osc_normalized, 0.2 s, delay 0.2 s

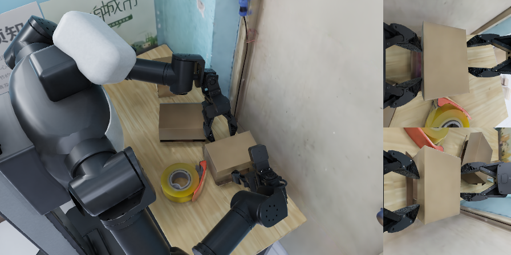R 456 -173 70, 20 67 -71, 97 -23 6, 61. L 459 -37 73, -3 -51 -86, -97 21 -9, 61. Camera -31 -591 1217, 30 48 -82, 84 -54 0

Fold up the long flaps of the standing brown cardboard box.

[-0.009, -0.012, 0.174, 0.000, 0.000, 0.000, -0.29, -0.007, -0.007, 0.174, 0.004, 0.005, 0.002, -0.29]
